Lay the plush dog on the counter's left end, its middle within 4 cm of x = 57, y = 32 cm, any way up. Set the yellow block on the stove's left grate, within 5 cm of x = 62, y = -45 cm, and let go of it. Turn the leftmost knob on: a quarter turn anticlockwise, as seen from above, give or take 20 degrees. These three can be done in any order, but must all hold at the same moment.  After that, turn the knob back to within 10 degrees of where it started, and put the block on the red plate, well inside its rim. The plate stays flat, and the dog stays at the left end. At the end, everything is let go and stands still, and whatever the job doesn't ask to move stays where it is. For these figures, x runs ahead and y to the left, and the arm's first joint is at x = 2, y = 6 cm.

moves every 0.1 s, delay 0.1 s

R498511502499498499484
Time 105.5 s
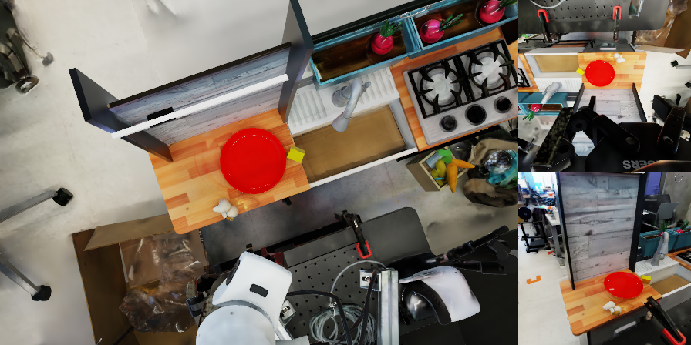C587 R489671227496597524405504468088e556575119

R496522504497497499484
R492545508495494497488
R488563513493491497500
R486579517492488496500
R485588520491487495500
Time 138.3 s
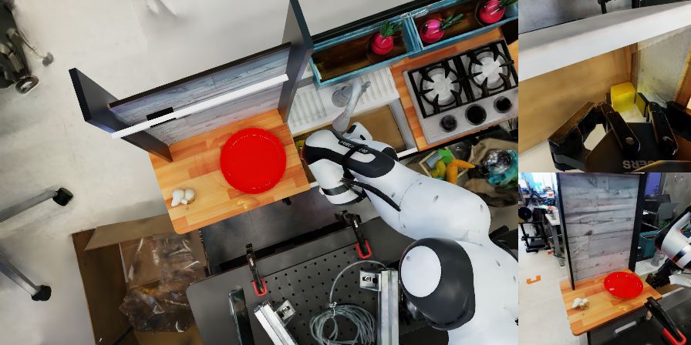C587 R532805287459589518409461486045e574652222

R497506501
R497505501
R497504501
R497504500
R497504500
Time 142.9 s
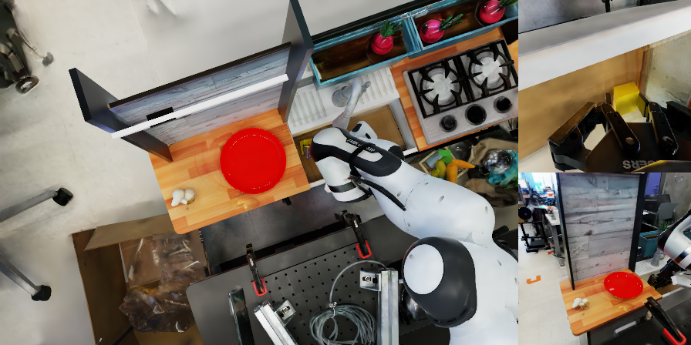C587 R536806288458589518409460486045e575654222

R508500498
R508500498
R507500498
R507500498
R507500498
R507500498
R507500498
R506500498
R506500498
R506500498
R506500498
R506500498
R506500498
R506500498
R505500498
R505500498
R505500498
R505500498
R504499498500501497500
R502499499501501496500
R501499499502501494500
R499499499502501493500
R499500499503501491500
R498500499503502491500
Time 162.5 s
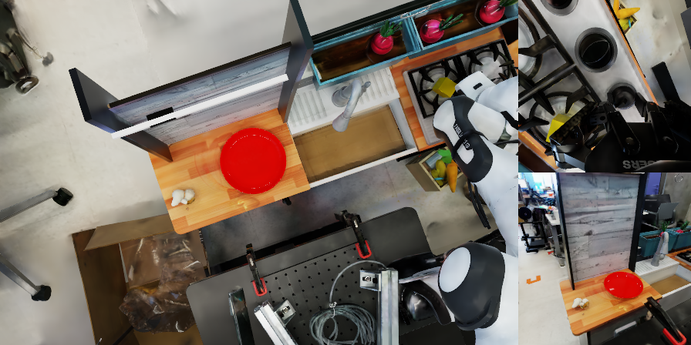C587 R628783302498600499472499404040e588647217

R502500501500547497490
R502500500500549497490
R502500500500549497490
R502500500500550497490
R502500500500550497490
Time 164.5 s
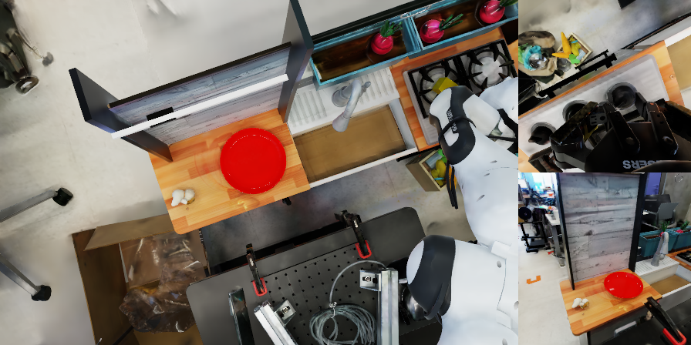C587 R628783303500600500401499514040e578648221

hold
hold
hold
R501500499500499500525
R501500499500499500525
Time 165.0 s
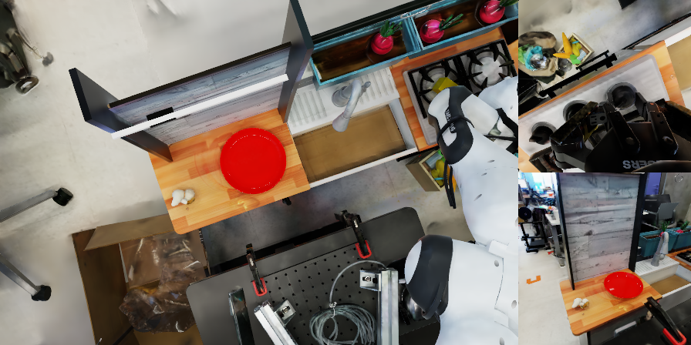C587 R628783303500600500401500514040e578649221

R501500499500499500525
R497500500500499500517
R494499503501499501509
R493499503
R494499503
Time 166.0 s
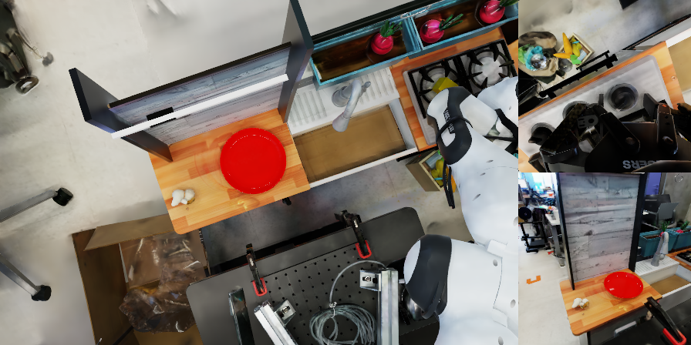C587 R628783302500600500401500513065e578648221

R501486499
R500474499500498500500
R499456500501494500500
R497443501501490499500
R494445507503479499500
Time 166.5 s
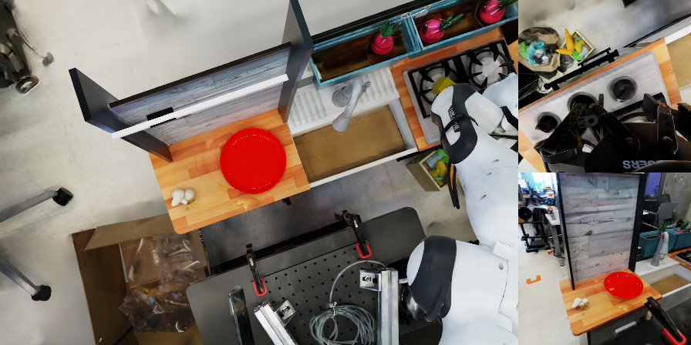C587 R629775305501600502400501508065e578643220

R490453512505470498500
R488470516506463498500
R489484518507460498500
R492494520507458498500
R495498523508458498500
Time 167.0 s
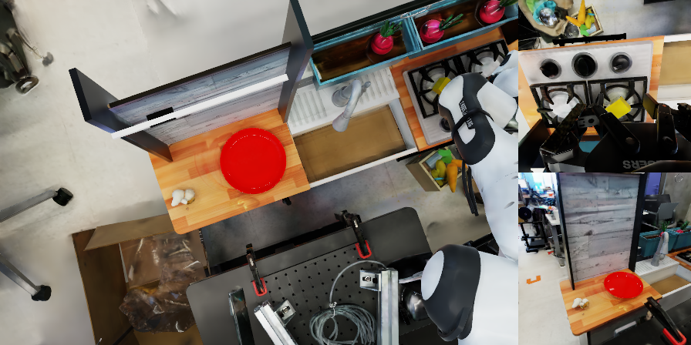C587 R626762312501599511405504469065e578634218

R497499525508459497500
R498498528509460497500
R500500526508467498500
R502503523506474498500
R505507516504485499500
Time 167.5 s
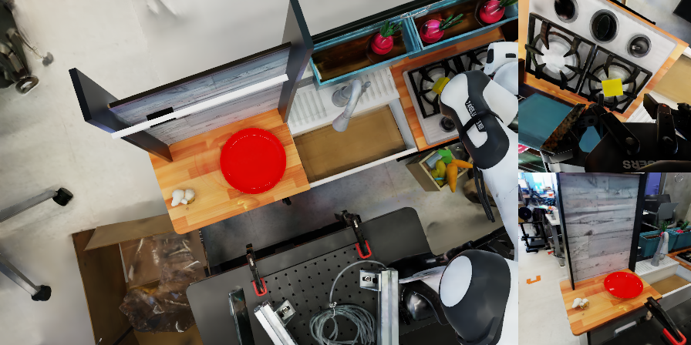C587 R622759320496598520432512428065e583634217

R506510510502493499500
R506510506
R506510505
R506509505
R506508504
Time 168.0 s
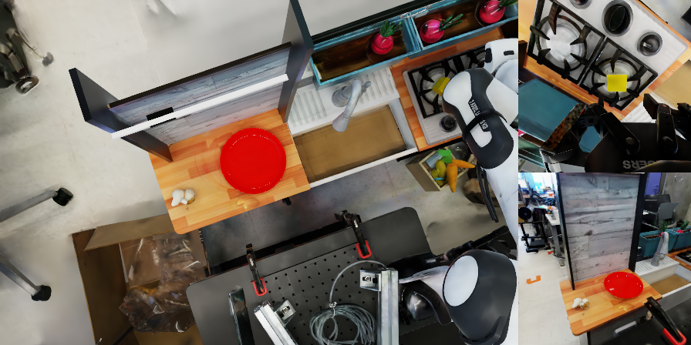C587 R622759323495597522439514422065e585636216

R505508503
R504505502
R503502501
hold
hold
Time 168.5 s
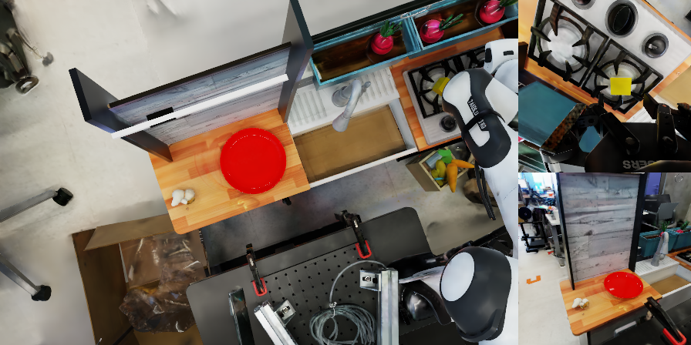C587 R624762324495597523439515422065e586639217

R499498498
R499499498
R499499498
R499499498
R499499498
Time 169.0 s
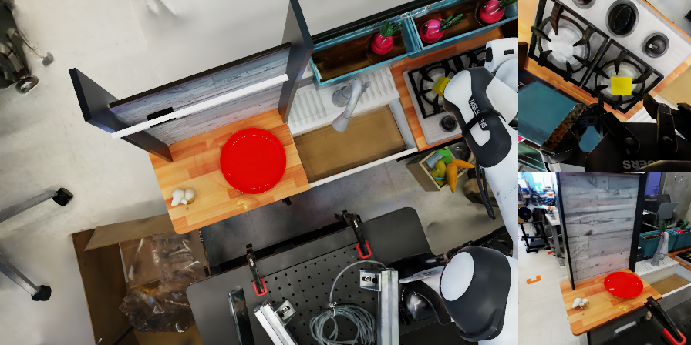C587 R624762324495597522439514422065e586640217

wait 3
R499508499500495500500
R498516500499491500500
R497527503500491500500
R497535508501494500500
R498536511502496501500
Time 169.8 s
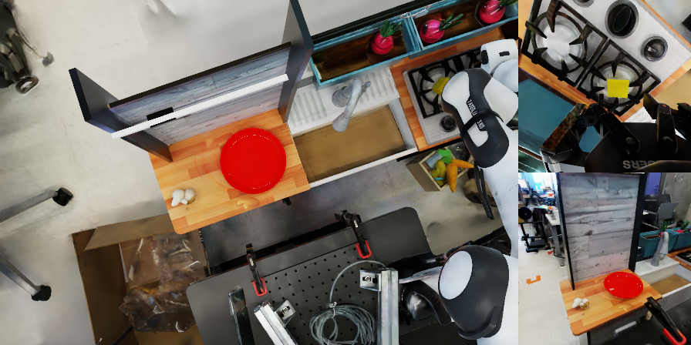C587 R623766323494598520445513418065e586643217

R499533512
R500527513
R500522513
R501515511
R500510510
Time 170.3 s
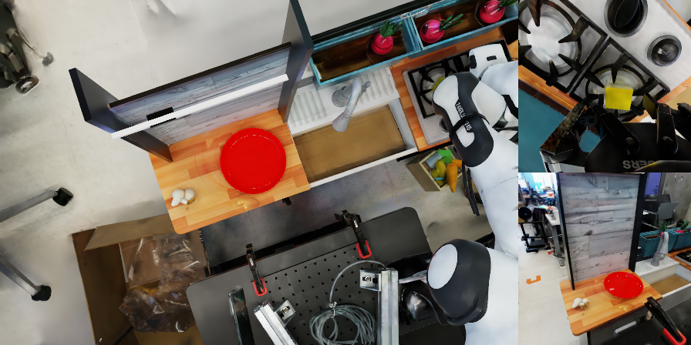C587 R622775324493598520446513417065e586652218

R500506508
R499504507
R499503506501500500488
R499503506501500500488
R499503505501500500491
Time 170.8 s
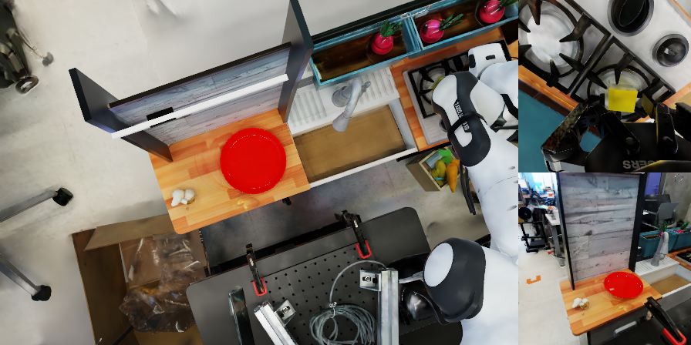C587 R622776325493598520446513417053e586655218

R499503503
R500502501
hold
hold
hold
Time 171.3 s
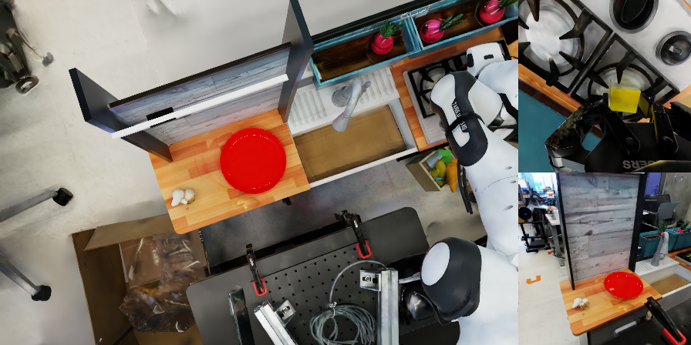C587 R622777326493598521446514417053e586657218

hold
hold
R500499499500500500460
R500499499500500500460
R500499499500500500460
R500500499500500500460
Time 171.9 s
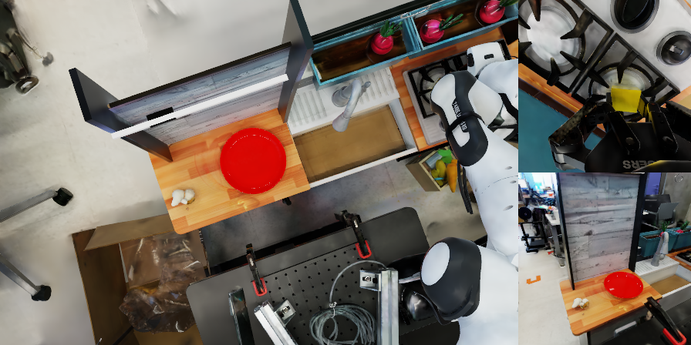C587 R622777326493598521446514417043e586657218

R500500499500500500460
R500500499500500500460
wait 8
R500488496
R500476494
R492466484
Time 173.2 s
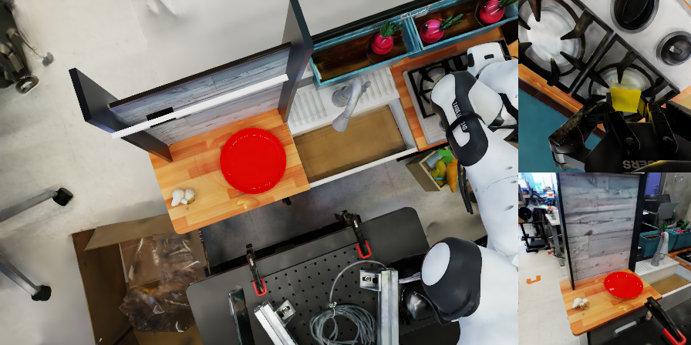C587 R623776326493597521446514417043e586653217

R484458474
R464462458
R448469443
R436477430497499501490
R427486417495500502490
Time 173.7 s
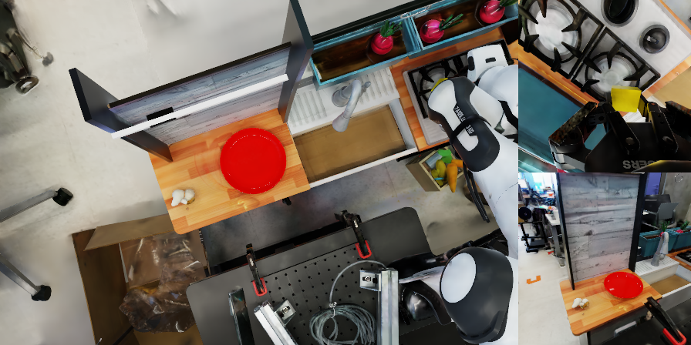C587 R616765322494597525446518418043e585637216

R422494408494501502490
R422496408494502502490
R424492417496503501490
R427485430498504501490
R430481442499505500490
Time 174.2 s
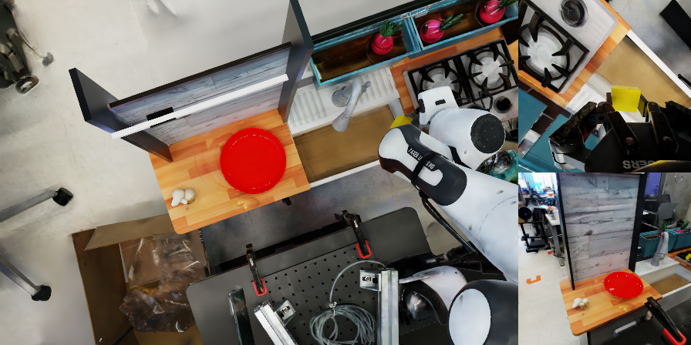C587 R587765296491598520449513415043e577616212

R431482450499505500490
R441484461499505500490
R450486471499505500490
R463488481500505499490
R472490488500506499490
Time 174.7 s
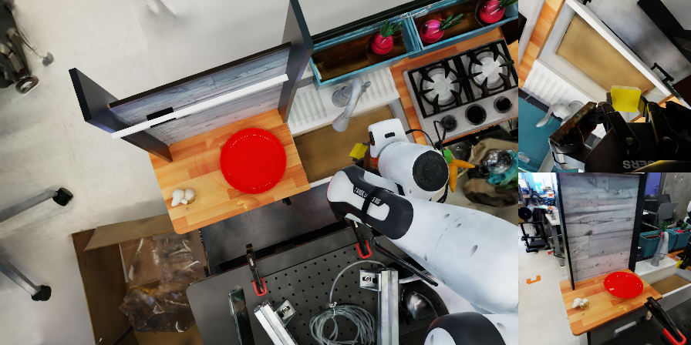C587 R559762278490598518450511414043e565606209

R465493490501506499490
R455495490501506500490
R439498490500505500490
R426501492500505500490
R419504497500505500490
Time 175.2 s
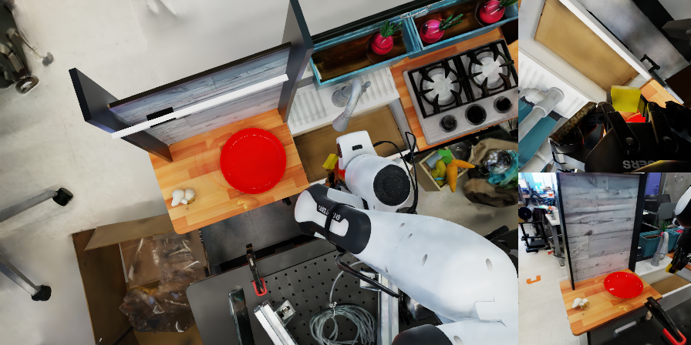C587 R539763271489598517449509414043e552605209

R418508503501505499490
R421514511501505499490
R423519520501505499490
R431523526501506499490
R437526528500506500490
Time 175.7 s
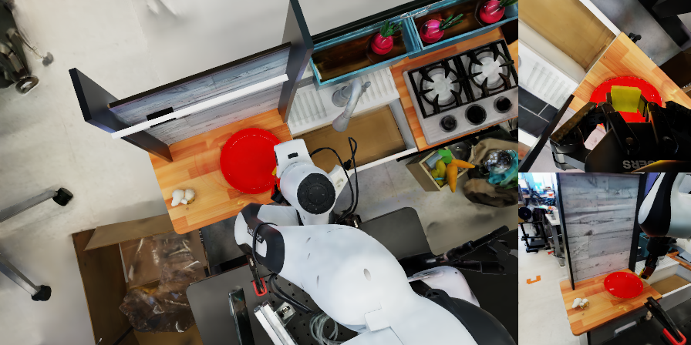C587 R510764269489598517450509414043e533607208

R452523527500505500490
R464520526500505500490
R481515523500505500490
R491510520500505500490
R496507517499505500490
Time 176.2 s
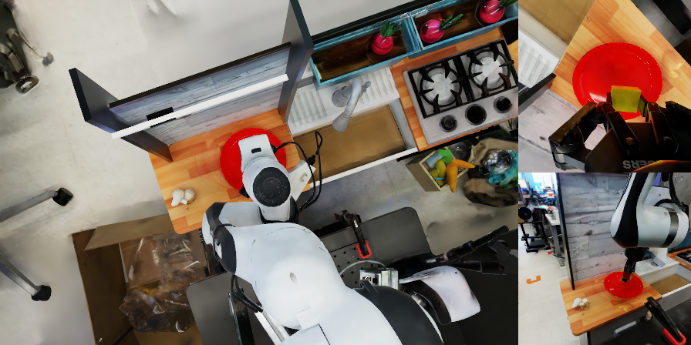C587 R494770272490598517449510414043e520614207

R498505514499505500490
R497504513499504500490
R496504512499504501490
R496504510500503501490
R497503507
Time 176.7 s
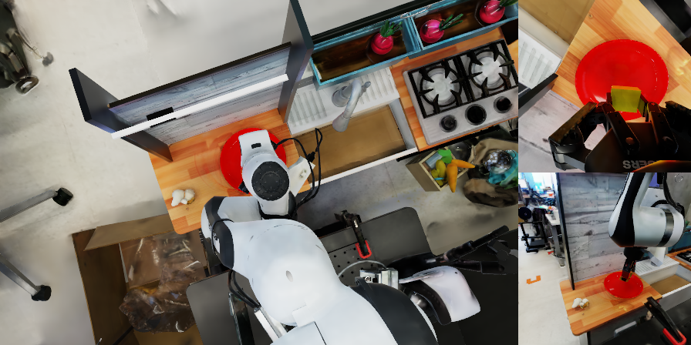C587 R493771275490598517447509416043e519615208

R499502504
hold
hold
hold
R501499499
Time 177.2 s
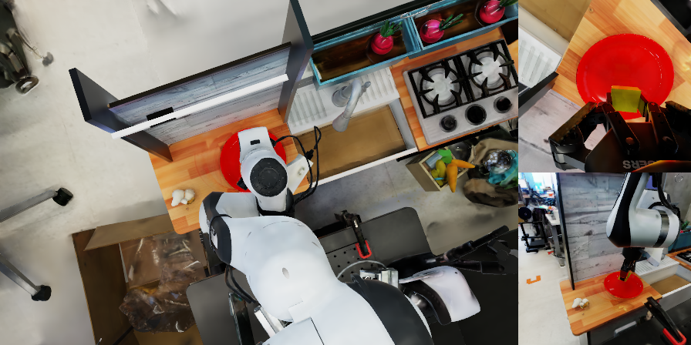C587 R493772276490598517446509416043e518618209

R501499499
R501499499
R501499499
R501499499
R501499499
R501499499
R501509498
R501519498
R501525498
R500529500
R497527504
R496525507
R496517508
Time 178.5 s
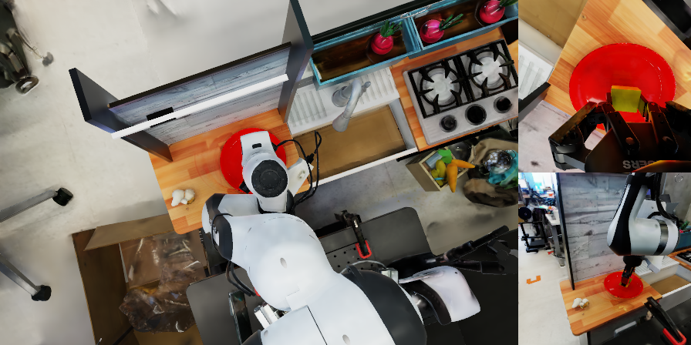C587 R494779274491598515445508417043e518621210

R496511508
R496506508
R496503507
R496502506
R497503504
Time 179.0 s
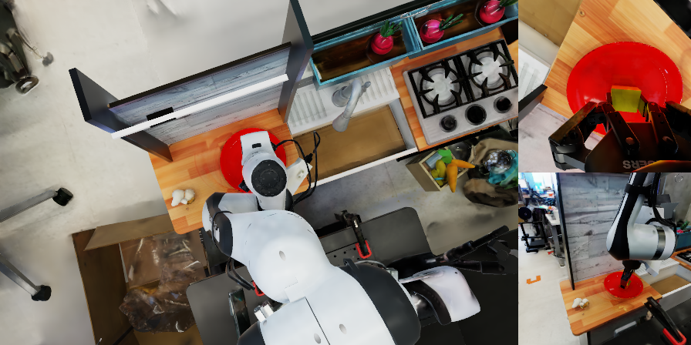C587 R494782275491598516445508417043e517625212

R499503503501499500522
R500502502500499499522
R500501501500499499522
R500500500500500499515
R501499499500500499506
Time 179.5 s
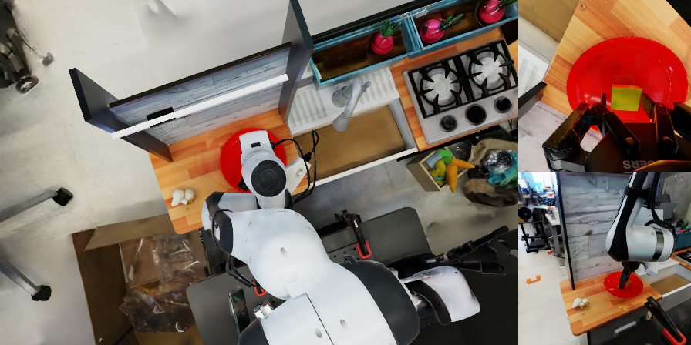C587 R493782276490598517445509417062e518626212

hold
hold
hold
hold
hold
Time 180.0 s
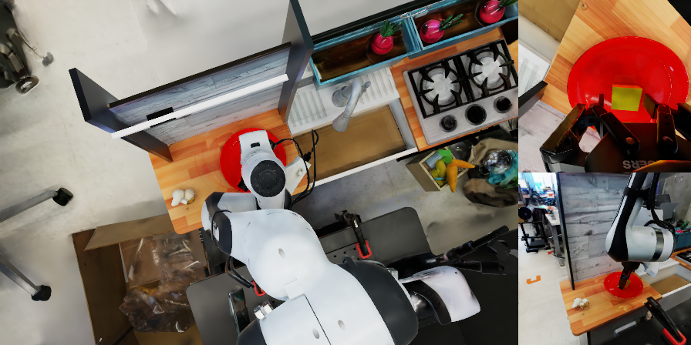C587 R493782276491598517446510416065e517626212

hold
hold
hold
hold
hold
hold
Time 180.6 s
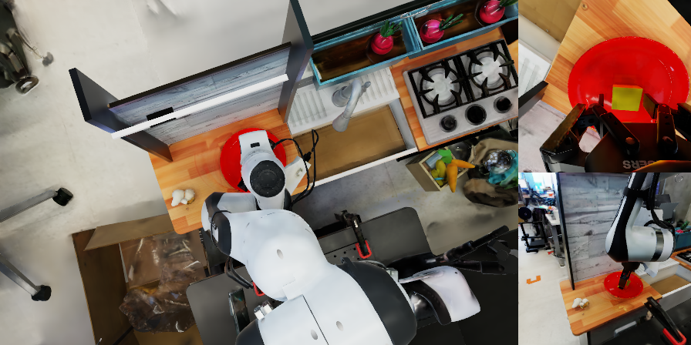C587 R493782276491598518446510417065e517626212

hold
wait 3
R500488497
R501476495
R504455490499500500524
R506438486499500500524
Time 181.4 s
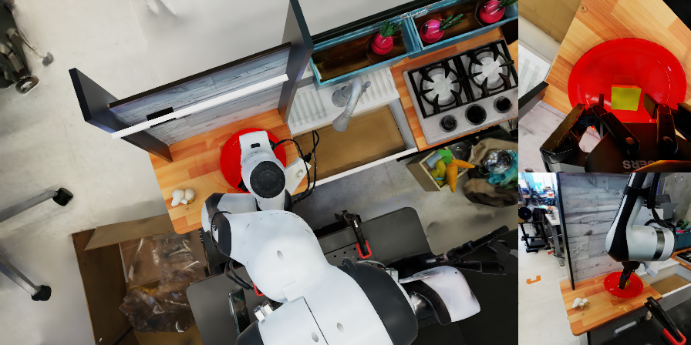C587 R494780276491598518445510417068e517622210

R508429479498500500520
R510426473497500500511
R510437473
R509450475
R506468481
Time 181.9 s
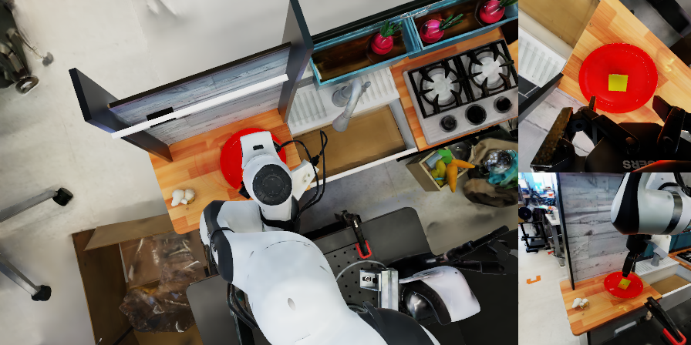C587 R496758271491598516446509417088e519606202

R504482487
R502492493
R501496497
R501496499
R500496500
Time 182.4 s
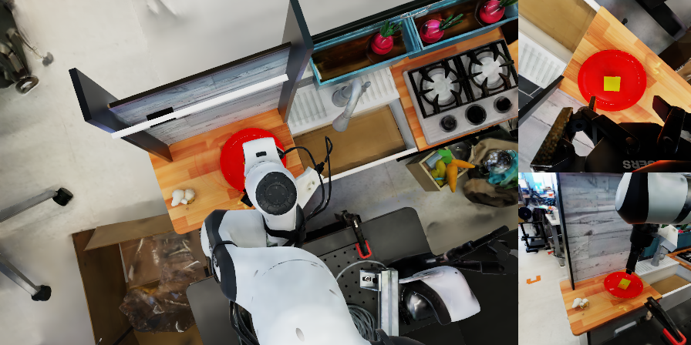C587 R497755267491598515445508417088e521600197

R499496501
R499497500
R499498500
hold
hold
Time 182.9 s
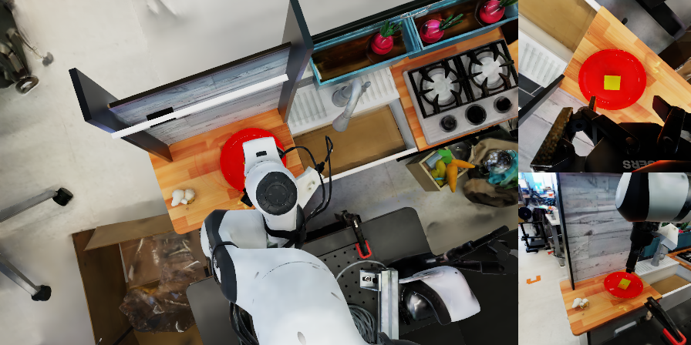C587 R497754267491598515445508417088e521600197

hold
hold
hold
hold
hold
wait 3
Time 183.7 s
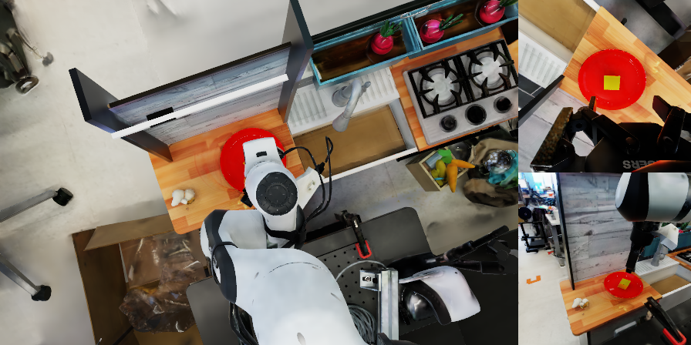C587 R497754267491598515445508417088e521599197

hold
hold
hold
hold
hold
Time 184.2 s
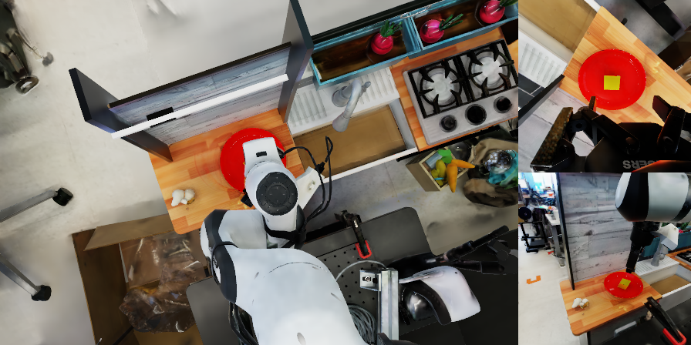C587 R497754267491598515445508417088e521599197

done
